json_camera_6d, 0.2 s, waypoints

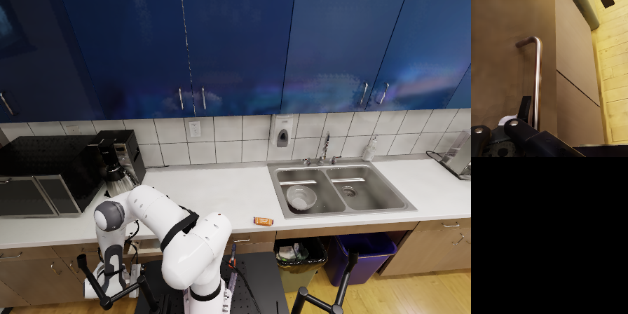R -402 633 1163, 72 20 66, 10 92 -38, 87. Camera 1219, 0 -82 -57
{"arm": {"position": [-0.402, 0.633, 1.163], "rotation": [0.688, -0.338, -0.642, 0.096, 0.919, -0.381], "gripper": 0.087}}

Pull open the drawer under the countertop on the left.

{"arm": {"position": [-0.412, 0.622, 1.143], "rotation": [0.684, -0.325, -0.653, 0.069, 0.920, -0.386], "gripper": 0.087}}
